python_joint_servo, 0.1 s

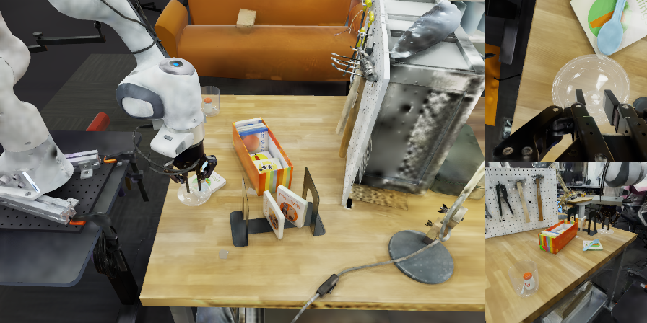R joints 6 11 -12 -148 4 158 63, 443 -58 95, 0 0 -100, 96 27 0, 26. Camera 595 -657 724, -2 74 -67, 100 3 0
arm.servo_j([0.099, 0.191, -0.210, -2.576, 0.076, 2.758, 1.091])
arm.gripper.move(0.026)

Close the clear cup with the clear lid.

arm.servo_j([0.150, 0.153, -0.167, -2.602, 0.040, 2.749, 1.070])
arm.gripper.move(0.000)
